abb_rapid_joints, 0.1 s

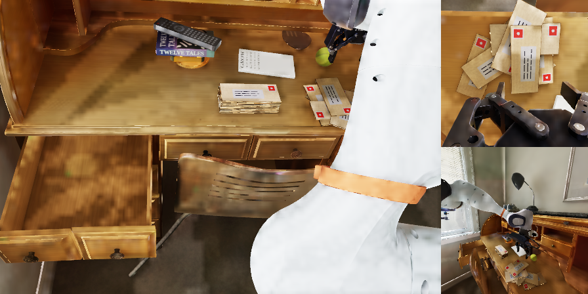R joints -25 49 -14 -74 11 116 -29, 589 -422 121, -8 4 -100, 21 98 2, 87. Camera -70 233 713, 58 -29 -76, -32 -94 11
MoveAbsJ [-25.4,48.6,-14.1,-74.2,10.6,116.2,-29.4], vmax, fine, tool0;
g_MoveTo 87.2;

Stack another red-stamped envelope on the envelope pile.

MoveAbsJ [-24.0,46.8,-14.5,-81.2,10.0,123.0,-29.0], vmax, fine, tool0;
g_MoveTo 87.3;
